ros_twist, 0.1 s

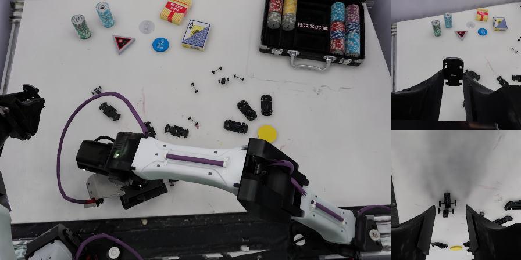R 161 114 28, 1 5 -100, 95 32 2, 51. L 295 338 235, 93 -31 -19, -32 -95 1, 28. Camera -24 28 803, 37 -2 -93, -7 -100 0

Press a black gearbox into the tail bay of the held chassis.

right_twist: {linear: {x: -0.002, y: -0.001, z: -0.008}, angular: {x: 0.00, y: 0.00, z: 0.00}}
right_gripper: {position: 0.052}
left_twist: {linear: {x: 0.000, y: 0.000, z: 0.000}, angular: {x: 0.00, y: 0.00, z: 0.00}}
left_gripper: {position: 0.000}
